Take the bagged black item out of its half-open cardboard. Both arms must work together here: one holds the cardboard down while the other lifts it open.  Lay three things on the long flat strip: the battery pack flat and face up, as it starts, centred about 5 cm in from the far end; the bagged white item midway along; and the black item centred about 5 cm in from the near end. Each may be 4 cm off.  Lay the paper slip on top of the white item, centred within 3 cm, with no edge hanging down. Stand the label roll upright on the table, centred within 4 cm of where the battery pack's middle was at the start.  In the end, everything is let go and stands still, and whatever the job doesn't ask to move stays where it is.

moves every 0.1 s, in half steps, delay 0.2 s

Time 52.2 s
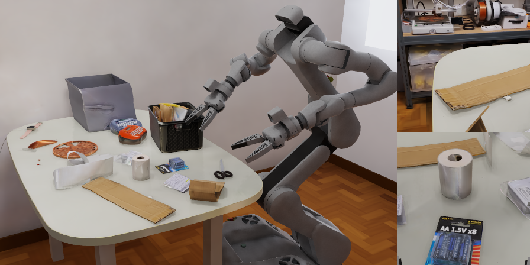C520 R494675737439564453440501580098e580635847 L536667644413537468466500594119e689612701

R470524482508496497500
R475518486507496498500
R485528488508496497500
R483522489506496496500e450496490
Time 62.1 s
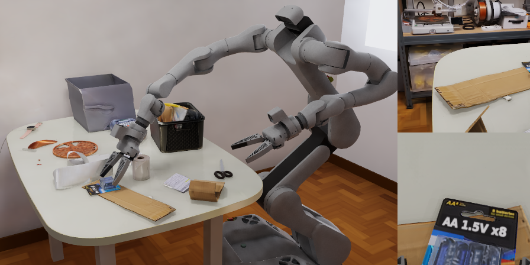C520 R411705666451577460437500577090e505614760 L536667644413537468466500594119e689612701

R499502504
R499502504
hold
hold
hold
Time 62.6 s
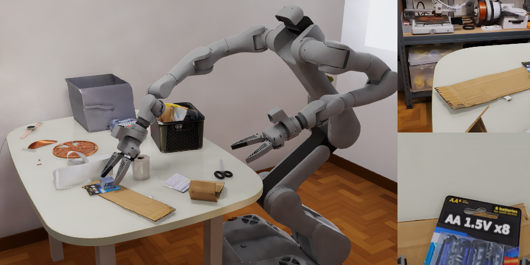C520 R411705666451578460436500577090e505614761 L536667644413537468466500594119e689612701

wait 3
R507468505
R514438509
R516412519501498498500
R524410528501496496500
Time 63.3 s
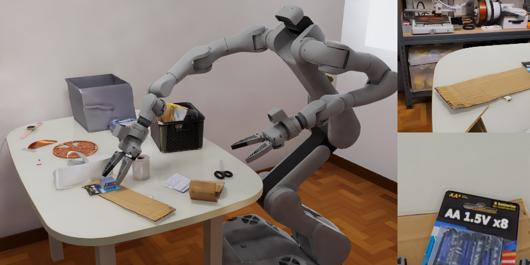C520 R413703668452578461436499577090e503612765 L536667644413537468466500594119e689612701

R531428537502492494506
R537452544505490493506
R542462548505490493500e491484557
R527470530501494496500e497496537
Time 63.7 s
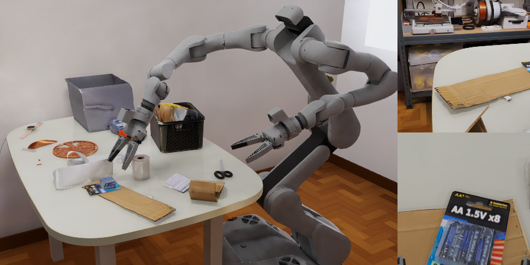C520 R420690674456581461433500574093e497604777 L536667644413537468466500594119e689612701

R531486537504494495505
R544482542507490492505
R545468545507490494500
R527470530503494497500
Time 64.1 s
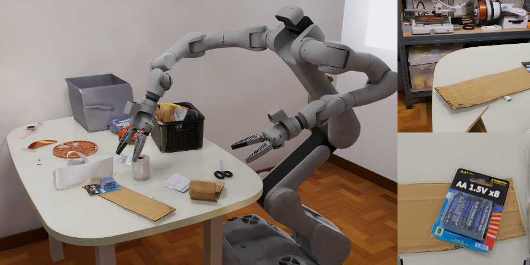C520 R428686682462584461428500570097e496601786 L536667644413537468466500594119e689612701

R529472530504494495505
R542468537505490493505
R542464542504490495500
R528470528503492497500e503494525
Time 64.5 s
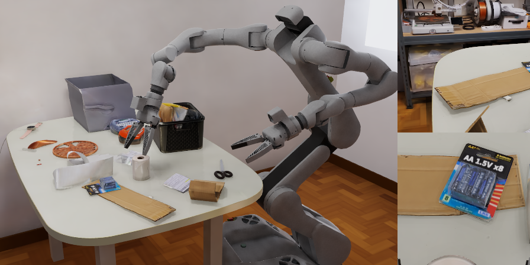C520 R436683691468587463424500565100e495597793 L536667644413537468466500594119e689612701

R522474521503494497500e503498516
R529488526504494495500
R528486523503496497500
R518480513501496498500
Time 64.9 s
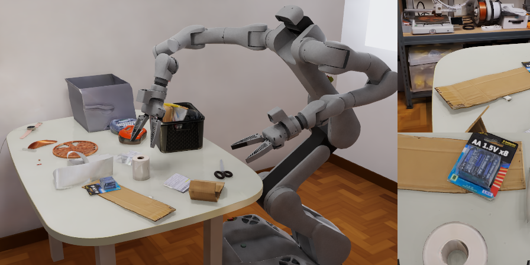C520 R443678697472589465421499561101e496595799 L536667644413537468466500594119e689612701

R514482509
R512482507501496498500
R509484504
R508486501
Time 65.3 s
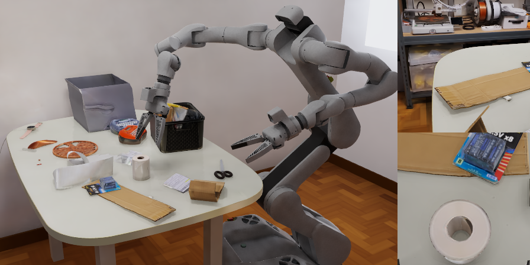C520 R447677701475591466419499559101e496594802 L536667644413537468466500594119e689612701

R508488501
R506486502501498498500
R506486502
R509486499
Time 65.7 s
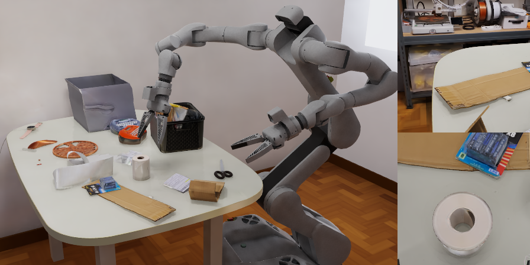C520 R448676703476591467418499558101e496593803 L536667644413537468466500594119e689612701

R508490497
R501492496
R500492496
R500492496
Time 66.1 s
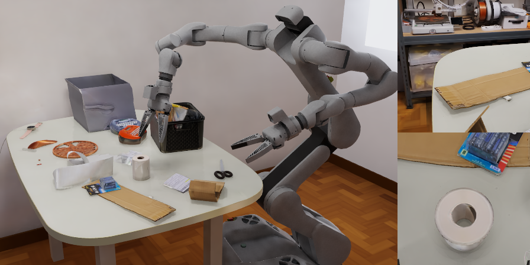C520 R449676704477591467418500557101e496592803 L536667644413537468466500594119e689612701

R500492496
R500494496
hold
hold
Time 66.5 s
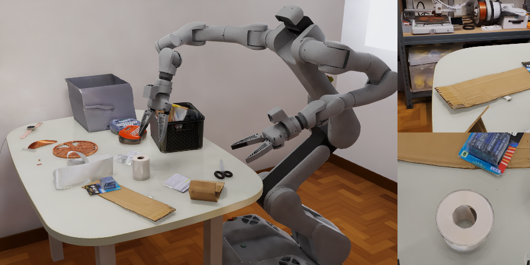C520 R449675704477591467418500557101e496592803 L536667644413537468466500594119e689612701

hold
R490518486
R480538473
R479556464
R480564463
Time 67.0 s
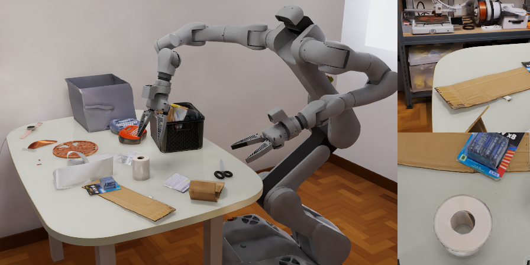C520 R447676702476591466418500557101e496593801 L536667644413537468466500594119e689612701

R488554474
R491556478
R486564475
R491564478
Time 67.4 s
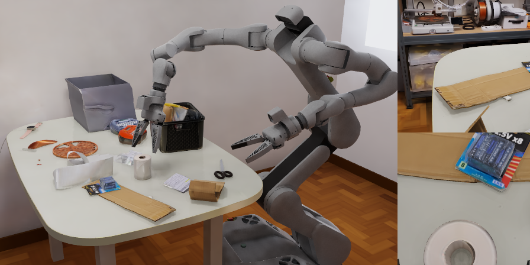C520 R443685695476591466418500557101e495597793 L536667644413537468466500594119e689612701

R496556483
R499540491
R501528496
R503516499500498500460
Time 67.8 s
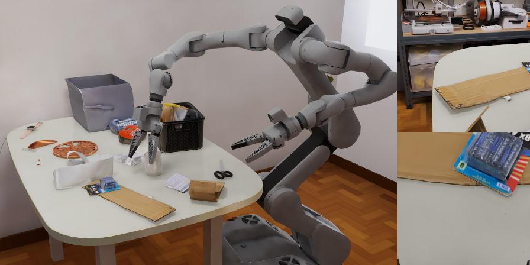C520 R440695691476591466418500557101e496602788 L536667644413537468466500594119e689612701

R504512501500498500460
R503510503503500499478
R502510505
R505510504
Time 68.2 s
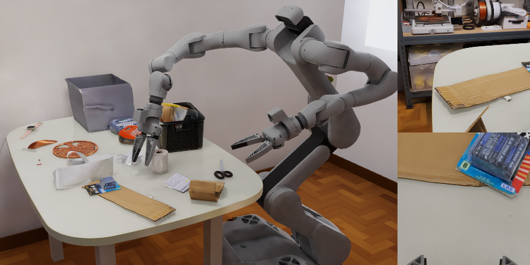C520 R440696690476591466418500557058e496602787 L536667644413537468466500594119e689612701

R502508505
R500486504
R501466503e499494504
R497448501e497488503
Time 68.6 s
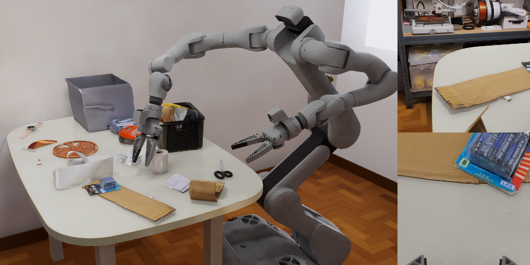C520 R440697690477591467418500557058e496602786 L536667644413537468466500594119e689612701

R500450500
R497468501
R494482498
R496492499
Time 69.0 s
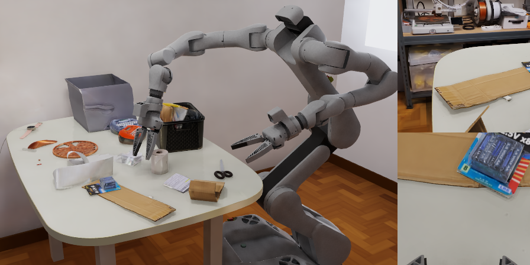C520 R441689691477592467418500557058e495600786 L536667644413537468466500594119e689612701

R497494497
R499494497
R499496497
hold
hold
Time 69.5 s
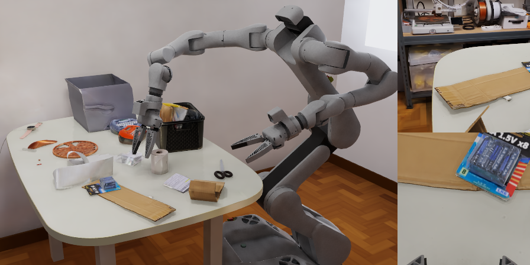C520 R440688691477592467418500557058e495600787 L536667644413537468466500594119e689612701

hold
R518488522499492502540
R534480545499486502540
R521486540500490500528
R519484541500490500512
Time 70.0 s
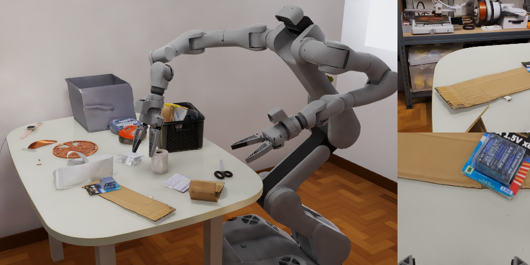C520 R443686693478591466416500554085e495599790 L536667644413537468466500594119e689612701

R533478549500486500506
R535476556500484500500
R534476558499484502500
R536476558499484502500
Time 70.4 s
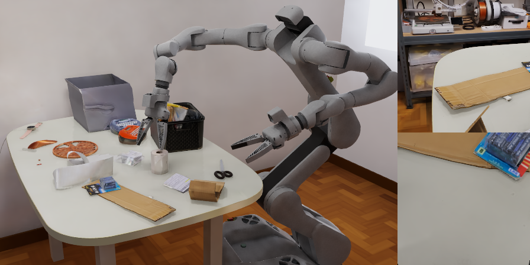C520 R450683702482591464411500545104e497597802 L536667644413537468466500594119e689612701

R533478553500486500500
R519486535500492500500
R515488529500494500500e513478533
R517488528500492500500e513476533
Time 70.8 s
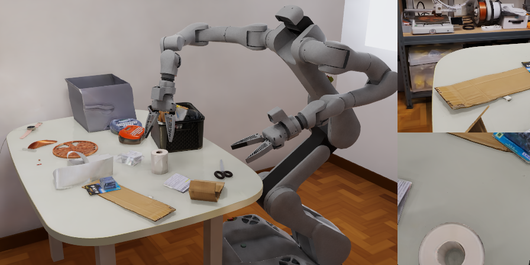C520 R457678712485591462407500536104e500594813 L536667644413537468466500594119e689612701

R510482523497492501500
R512490519
R512498519500496500500
R510498514
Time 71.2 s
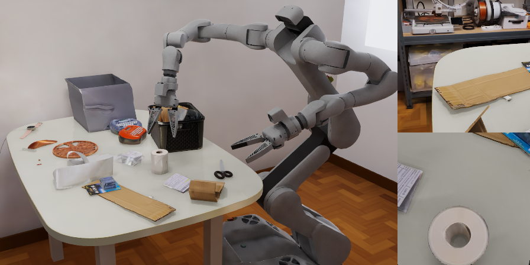C520 R460676716487591460405500531104e502591819 L536667644413537468466500594119e689612701

R508500514500496500500
R510502514
R508502512e505484510
R509500510501498498500e505482508
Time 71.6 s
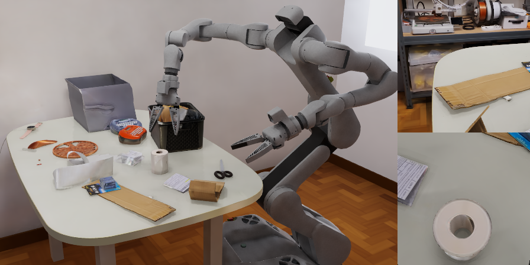C520 R462674719488591460404500528104e504590822 L536667644413537468466500594119e689612701

R503488503
R502496505
R502504505
R501504503
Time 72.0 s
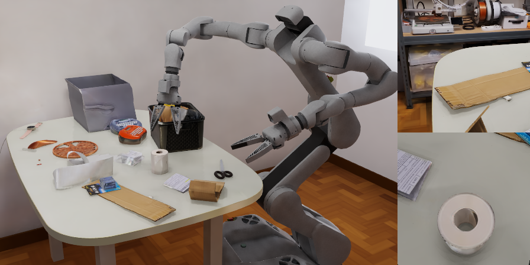C520 R463674721489591460404500527104e505588824 L536667644413537468466500594119e689612701

R501504503
R501504503
R501504503
hold
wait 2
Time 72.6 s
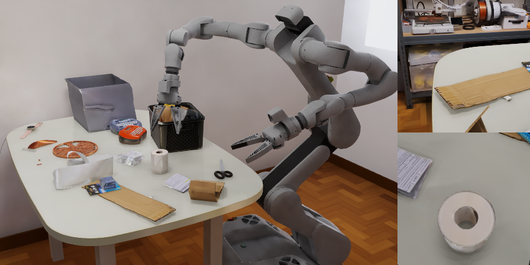C520 R463674721489591460404500527104e505588823 L536667644413537468466500594119e689612701

hold
R496520483
R489538468
R488554459
R489560455
R494550466
R496552471
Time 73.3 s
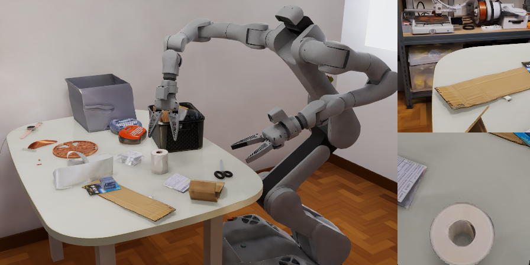C520 R460681715489591460404500527104e502591819 L536667644413537468466500594119e689612701

R492558469
R497558473
R500552478
R500536487
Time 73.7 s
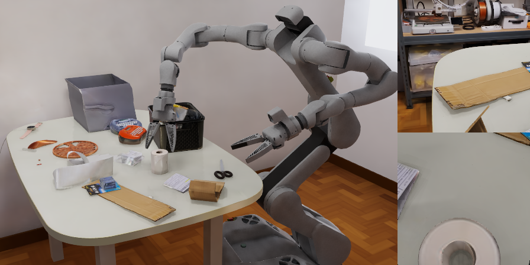C520 R458691708489591460404500527104e500595812 L536667644413537468466500594119e689612701

R503524493
R503512497502498501460
R502508501502498501460
R502504501500500500475e502512501
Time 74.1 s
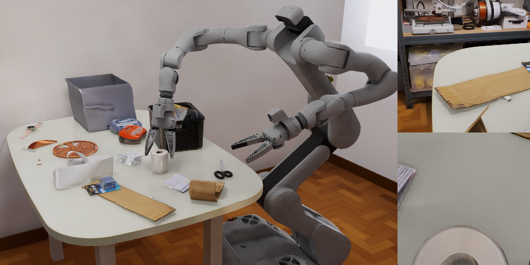C520 R458696706489591460404500527095e499598809 L536667644413537468466500594119e689612701

R501504503500500500480e502512501
R505506504500500500480
R504506501502500501480
R504486501
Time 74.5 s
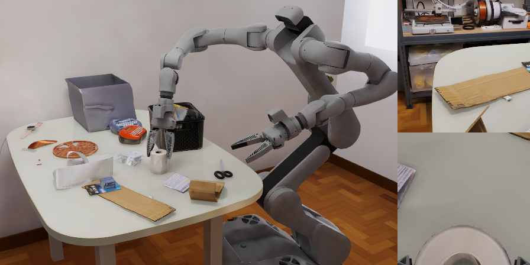C520 R457697705489591460404500526082e499599809 L536667644413537468466500594119e689612701

R503466503
R500448500
R491438495
R493460495
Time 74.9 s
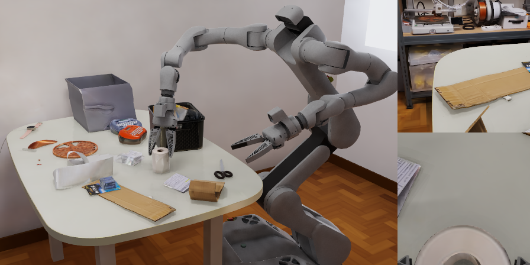C520 R459694707489592461403500526082e499598809 L536667644413537468466500594119e689612701

R493480495
R498490495
R498490495
R498490495
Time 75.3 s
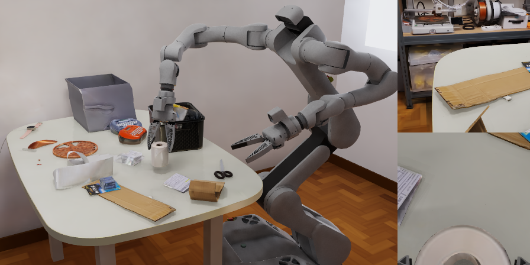C520 R458689707489591461404499526082e499595810 L536667644413537468466500594119e689612701

R498490495
R499496497
hold
hold
hold
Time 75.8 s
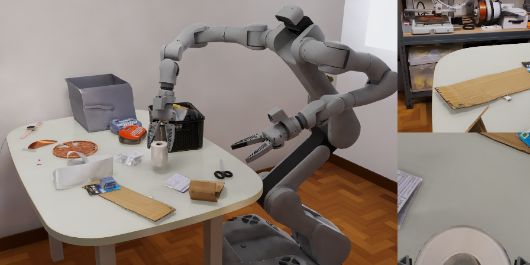C520 R458687706488591460404499526082e499595810 L536667644413537468466500594119e689612701

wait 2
R523490517
R546478532
R537478531
R523502524
R522524521
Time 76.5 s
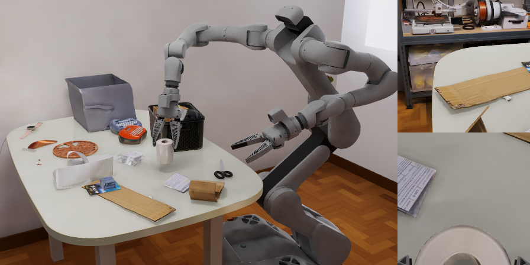C520 R464685710489591461404500526082e500594814 L536667644413537468466500594119e689612701

R527534519
R523532517
R513522511
R506522507
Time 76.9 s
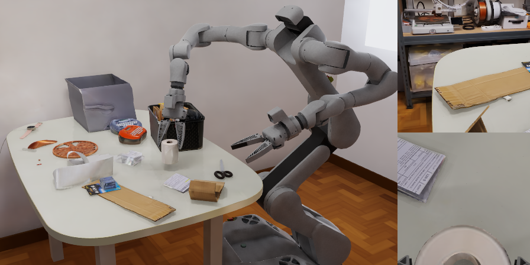C520 R469689713489591460404499526082e503596819 L536667644413537468466500594119e689612701

R501522503
R501522503
R499518502
R499516502
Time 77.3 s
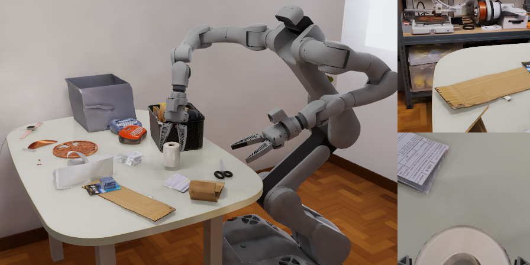C520 R470692714488591460404499526082e504597821 L536667644413537468466500594119e689612701

R500516500
R503516499
R503514499
R502512501
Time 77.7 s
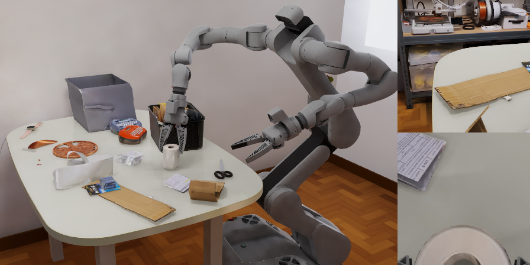C520 R470695715488591460404499527082e504598821 L536667644413537468466500594119e689612701

R502508501501500498523
R502506501501500498523
R502504501500500500518
R504504501
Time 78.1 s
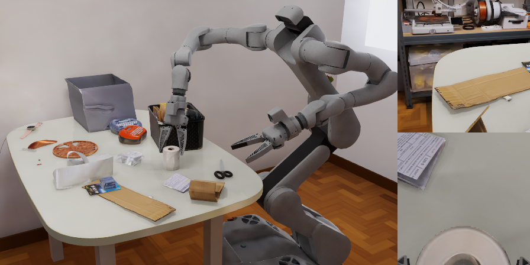C520 R470696715488591460404499527092e504599821 L536667644413537468466500594119e689612701

R504504501
R501504503
hold
hold
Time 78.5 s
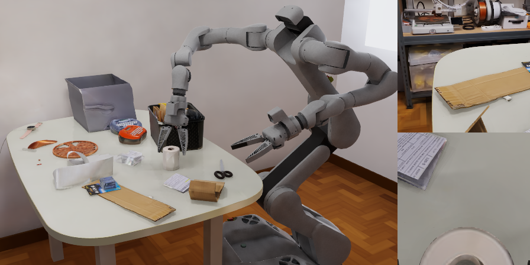C520 R470696714488591460404499527102e505599821 L536667644413537468466500594119e689612701

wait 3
R503472510
R506446519
R499422519
R498412516
R478410519497502501500
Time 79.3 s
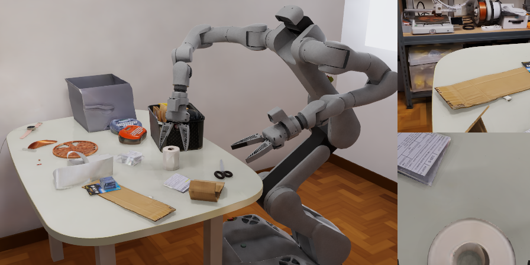C520 R472691717489591461404500527102e505596823 L536667644413537468466500594119e689612701

R459412523497506501500
R444436528497510503509
R441456531495510502509
R436466538497510503506
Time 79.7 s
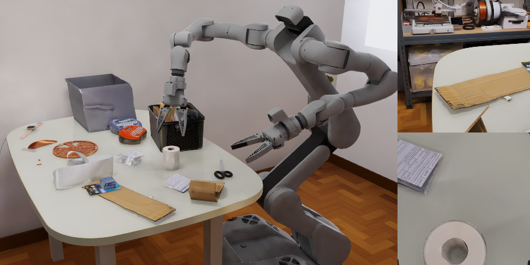C520 R468675722488591460404500529104e506590826 L536667644413537468466500594119e689612701

R459476523497506501500
R460492521497506501500
R444502530497510503500
R437508536495512502500
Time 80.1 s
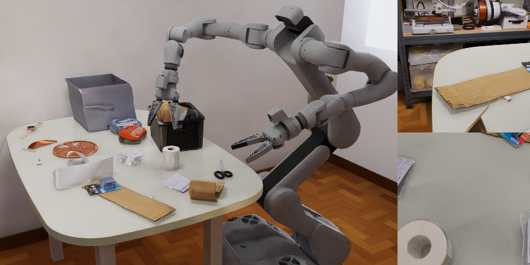C520 R458671728485590459406500535110e508589829 L536667644413537468466500594119e689612701

R466508523498506499500
R469518520498506499505
R456528526497508501505
R454534532497510501500
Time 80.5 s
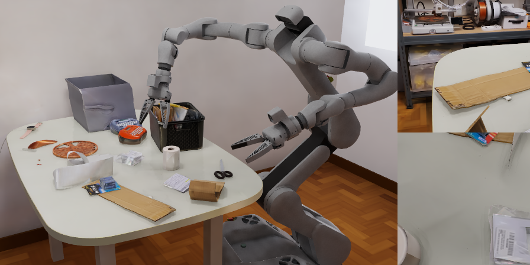C520 R448672733481589458409499540111e510590831 L536667644413537468466500594119e689612701

R471522521498506499500
R477520515498504499500
R475522514497504501500
R480522514
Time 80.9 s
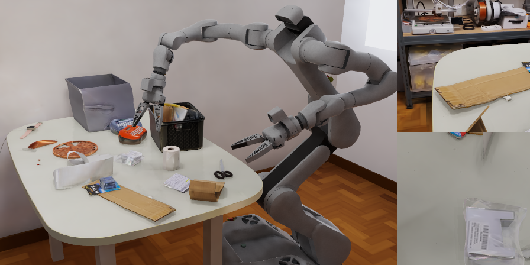C520 R440677738478588458411499545114e511592832 L536667644413537468466500594119e689612701

R485518511498504499500
R486514508
R489512507
R492508505
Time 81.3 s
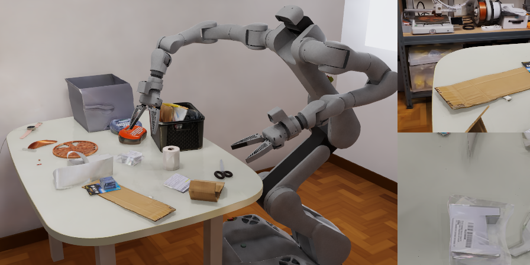C520 R436681741476587457412499547114e512594832 L536667644413537468466500594119e689612701

R495506502
R495506502500502500500
R495506502
R495506502
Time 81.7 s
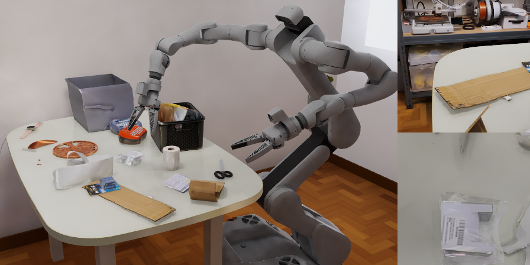C520 R434683742476587457412499548114e512595832 L536667644413537468466500594119e689612701

R496506500
hold
hold
hold
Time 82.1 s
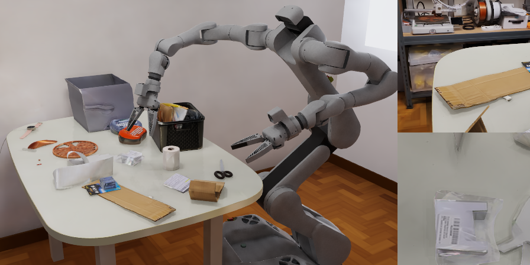C520 R432684743475587458413499549114e511595832 L536667644413537468466500594119e689612701

hold
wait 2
R492524486
R485550473
R488548476
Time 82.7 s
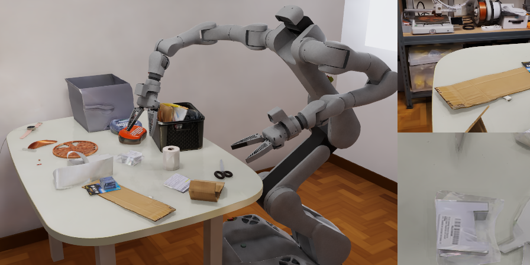C520 R432685742476587457413500549114e511595831 L536667644413537468466500594119e689612701

R488550474500502500500
R482558470
R486566465
R492542476
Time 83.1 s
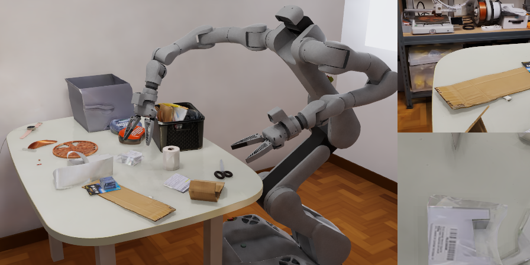C520 R429694737475587458413499549114e508599826 L536667644413537468466500594119e689612701

R491540478
R485546477
R494536483e496530477
R497520490e500522487
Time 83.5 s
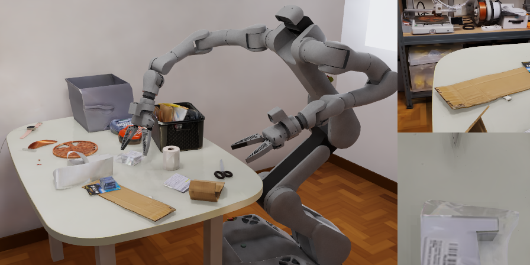C520 R426704732475587457413500550114e505604820 L536667644413537468466500594119e689612701

R501518496
R501508498499500497460
R500498496498500499460
R499498497500500500460
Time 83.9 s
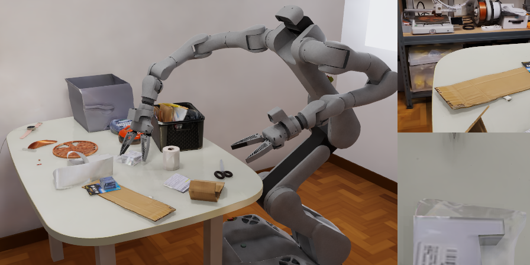C520 R425709730476587458413500550104e505608817 L536667644413537468466500594119e689612701

R499498497500500500480
R498498499500500500481
R497496501500500500481
R498496499
